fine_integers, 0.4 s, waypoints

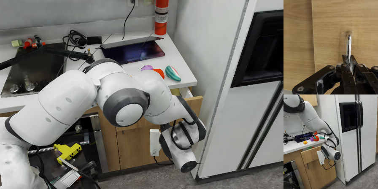R 600 225 89, 19 95 -25, 7 24 97, 9. Camera 174 -439 960, 32 67 -67, 90 -43 0
59994,22468,8891,2619,23866,18496,888

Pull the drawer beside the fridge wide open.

56820,7869,8903,2733,23790,18212,21
